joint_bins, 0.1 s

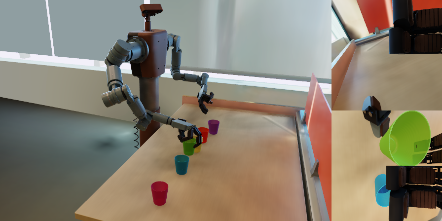R joints 141 -43 -35 89 -52 -77 -50, 434 -402 110, -7 -14 -99, -91 41 1, 65, tips -69 -65 113, -90 -144 119, -65 -153 116, -14 -82 62, 6 -92 53. L joints -81 -73 -124 77 -77 -107 -1, 362 368 87, 83 32 -46, 31 -95 -11, 146, tips -81 47 121, -118 210 87, -92 222 82, -12 83 61, 8 92 53. Torso joints 217. Base. Head -31 54. Camera 894 -1812 842, -37 87 -34, 92 39 0

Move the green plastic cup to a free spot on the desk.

126 125 127 122 128 128 132 64 128 128 128 128 128 128 128 128 128 128 128 128 128 128 128 128 128 128 128 128 128 128 253 128 128 128 128 128 128 128 128 128 128 128 128 128 128 128 128 128 128 128 128 128
